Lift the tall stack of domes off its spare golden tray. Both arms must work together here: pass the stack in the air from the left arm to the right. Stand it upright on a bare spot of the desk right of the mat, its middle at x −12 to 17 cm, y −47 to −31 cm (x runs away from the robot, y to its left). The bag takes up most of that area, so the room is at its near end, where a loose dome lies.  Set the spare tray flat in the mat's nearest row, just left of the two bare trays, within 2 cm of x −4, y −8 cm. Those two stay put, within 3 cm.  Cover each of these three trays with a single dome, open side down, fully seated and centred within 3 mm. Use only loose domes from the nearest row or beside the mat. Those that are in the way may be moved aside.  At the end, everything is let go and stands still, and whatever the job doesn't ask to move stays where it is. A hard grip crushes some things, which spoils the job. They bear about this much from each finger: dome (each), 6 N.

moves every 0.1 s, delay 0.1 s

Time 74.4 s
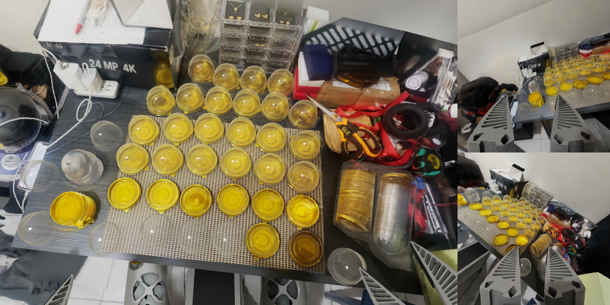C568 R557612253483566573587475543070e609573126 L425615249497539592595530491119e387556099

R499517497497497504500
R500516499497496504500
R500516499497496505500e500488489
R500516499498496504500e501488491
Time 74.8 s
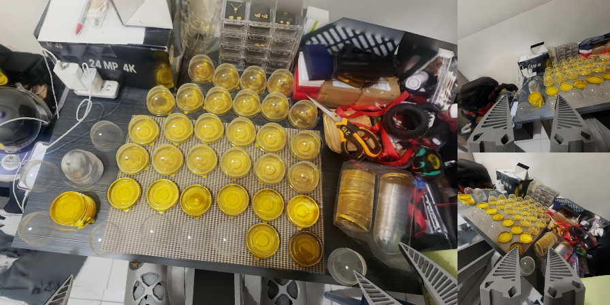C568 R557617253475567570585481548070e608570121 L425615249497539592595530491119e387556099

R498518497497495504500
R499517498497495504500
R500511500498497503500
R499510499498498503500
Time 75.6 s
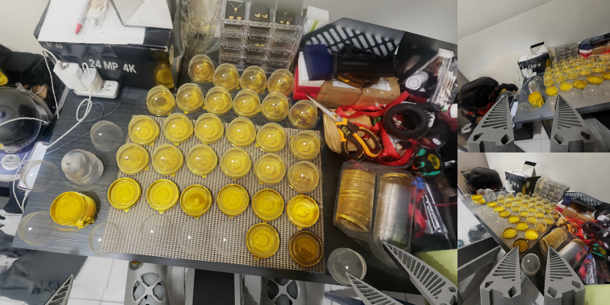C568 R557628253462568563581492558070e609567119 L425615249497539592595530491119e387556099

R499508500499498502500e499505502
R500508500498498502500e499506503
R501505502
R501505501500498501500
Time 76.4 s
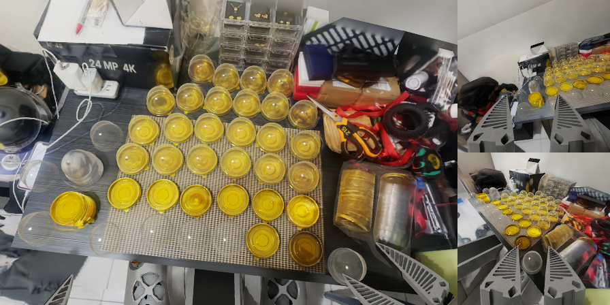C568 R557632253457568560579496561070e609568120 L425615249497539592595530491119e387556099

R499502501500499501500
R500502501
R499502501500498501500
R499502501
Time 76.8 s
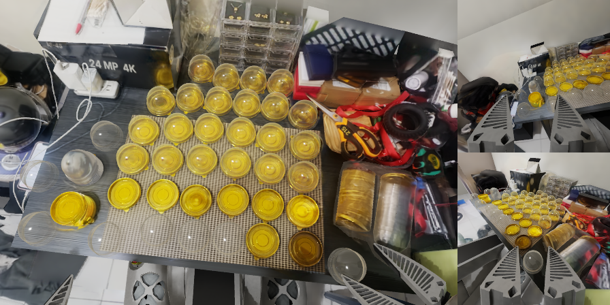C568 R557633252455567559578498562070e609568120 L425615249497539592595530491119e387556099

R500502501
R499502501500499501500
R499503501
R500502501500499500500
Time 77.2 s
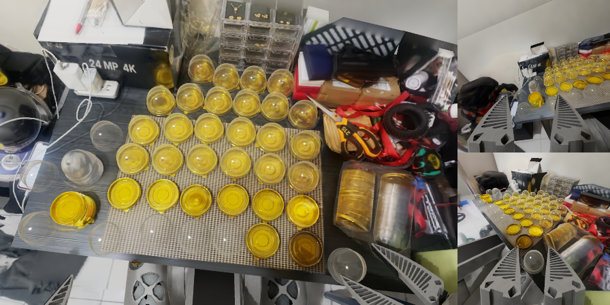C568 R557634253454567558578499563070e609568121 L425615249497539592595530491119e387556099

R499502501500498501500
R499502501
R500502501
hold
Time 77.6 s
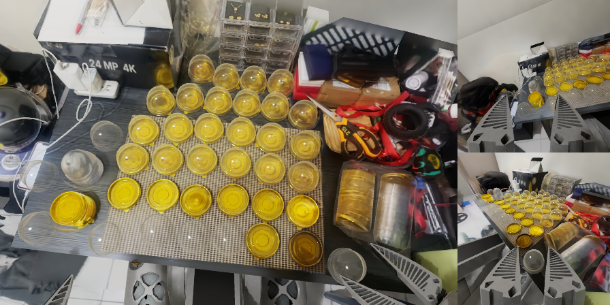C568 R557635253452567557577500564070e609568122 L425615249497539592595530491119e387556099

hold
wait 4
R500512502e501502503
R501535502e499506504
R503539501e499506504
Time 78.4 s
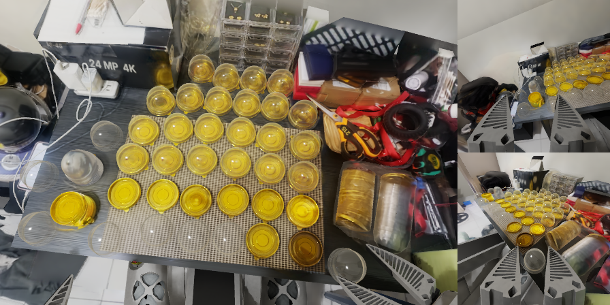C568 R556643252452567556576501565070e609569122 L425615249497539592595530491119e387556099

R504518503e500503503
R502502503
R501499502
hold
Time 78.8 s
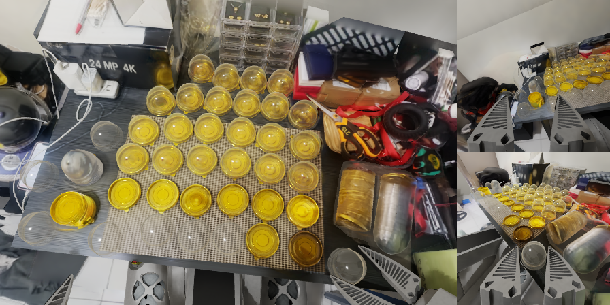C568 R557648253452567557576500564070e609570122 L425615249497539592595530491119e387556099

hold
R501500501500500500488
R501500501500500500488
R500500500500500500495
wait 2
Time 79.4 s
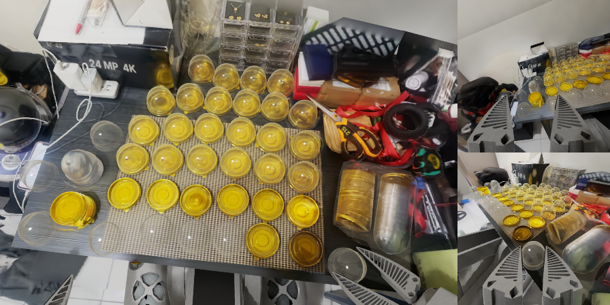C568 R557648253452567557577500564058e609570123 L425615249497539592595530491119e387556099

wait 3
R500492500
R500485500
R500483498
R500484496
R499492496
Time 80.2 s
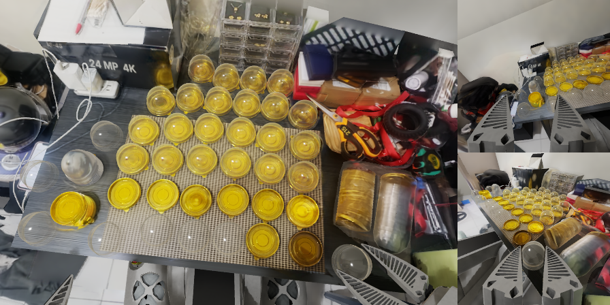C568 R557640254452566558576499565058e609569122 L425615249497539592595530491119e387556099

R499500496
R500502497
R500502498
R500501498
hold
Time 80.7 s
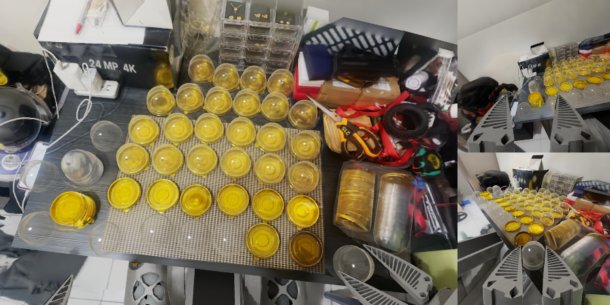C568 R557640253452567557576500565058e609569122 L425615249497539592595530491119e387556099

hold
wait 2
R485500508500499501500e503504511
R456501521500498502500e509510534
R440502529501497500500e513511552
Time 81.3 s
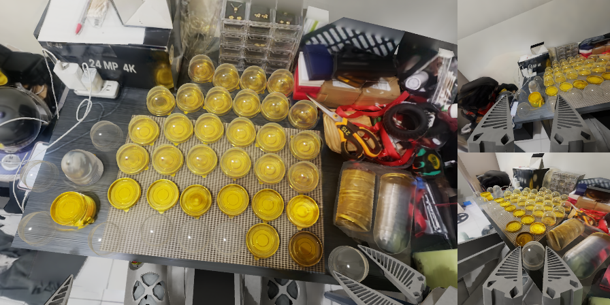C568 R549642255450567556576503565058e611570127 L425615249497539592595530491119e387556099

R455499524502496497500e512505546
R482495515502497497500e506501524
R497496507
R500499503
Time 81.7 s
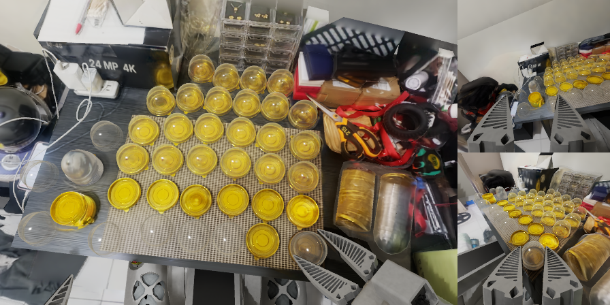C568 R538642261450567555574500567058e614572138 L425615249497539592595530491119e387556099

hold
hold
R500501501
R500502501
R501504501
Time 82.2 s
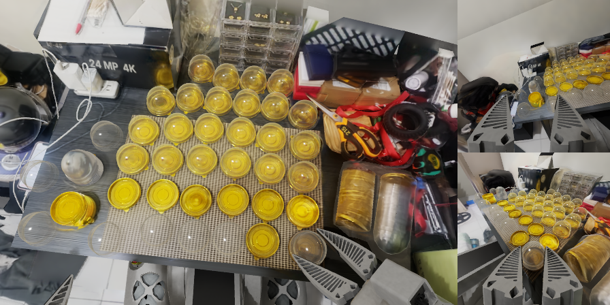C568 R537642260450567554574501567058e614572139 L425615249497539592595530491119e387556099

R501506501
R501507502
R501507503
R501504503
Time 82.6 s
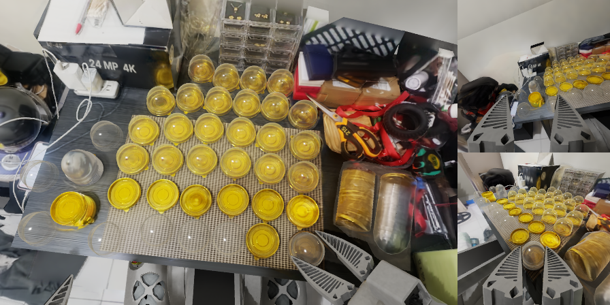C568 R537645260450567554574501567058e613572139 L425615249497539592595530491119e387556099

R501502502e497505498
R501501502501500500512e497505497
R500500502501500500513
R500499501501500500507
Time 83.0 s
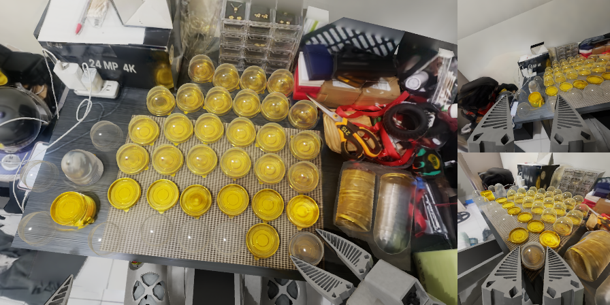C568 R537646261450567555574500567068e613573138 L425615249497539592595530491119e387556099

hold
hold
hold
R500493500
R500487500
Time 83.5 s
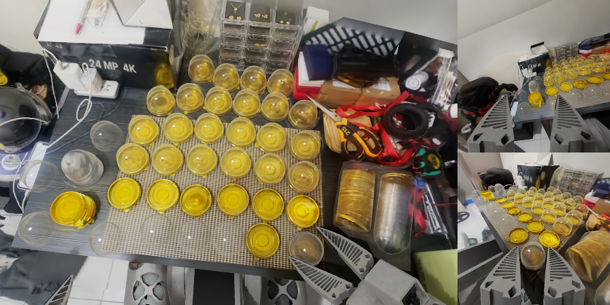C568 R538645262450566556574499567069e613573138 L425615249497539592595530491119e387556099

R499480497
R499474497
R499478496
R499485496
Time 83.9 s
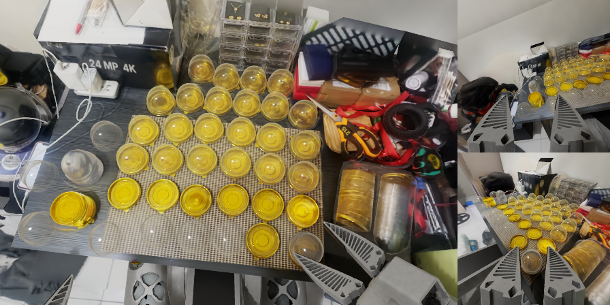C568 R538635262450566556574499567069e613573138 L425615249497539592595530491119e387556099

R499494496
R499499497
R500501498
hold
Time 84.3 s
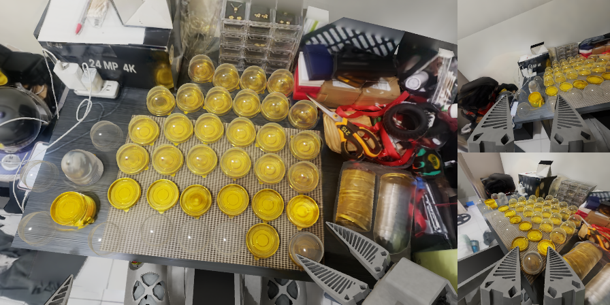C568 R537633261450566556574499567069e613573139 L425615249497539592595530491119e387556099

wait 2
R499501499e500501502
R495503501499500501500e498506505
R488504503e496513509
R483502508500501502500e494518514
R477500511500500502500e492522518
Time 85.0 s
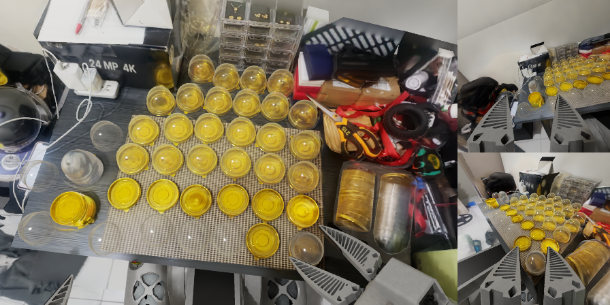C568 R533636261449567554574503567069e611577142 L425615249497539592595530491119e387556099

R471499512501499502500e490524524
R466495514502497502500e489524528
R462494513502496501500e488523533
R462491514502495500500e488521537
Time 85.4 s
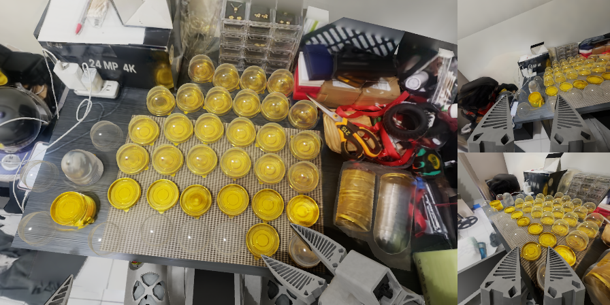C568 R519639262445567550571506570069e607586151 L425615249497539592595530491119e387556099

R461489513503494499500e488517538
R464488512504494498500e489513537
R468487510504494498500e490510534
R474488508504494498500e491506530
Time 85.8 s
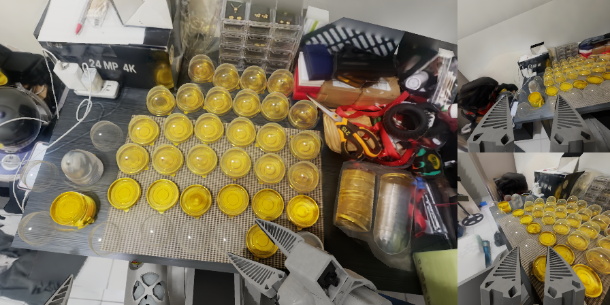C568 R504637263442567546565504576069e603592163 L425615249497539592595530491119e387556099

R480490506503495498500e494503523
R489493506503497498500e496501516
R496494505e498500507
R499497503
